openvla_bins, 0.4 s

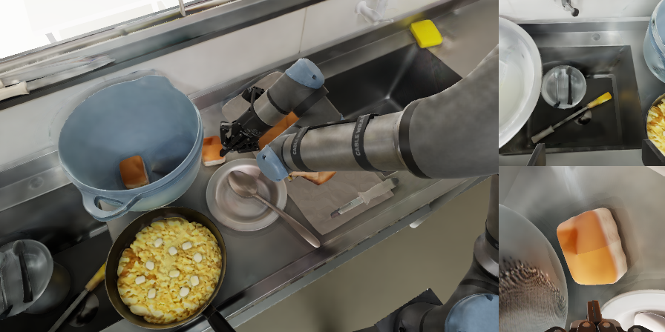R -70 -38 862, -64 52 57, 77 41 49, 1. L -462 181 318, -21 9 97, 89 -40 23, 88. Camera 798, 0 -52 -86

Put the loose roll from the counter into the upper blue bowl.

119 136 130 128 126 132 0 128 128 128 128 128 128 255
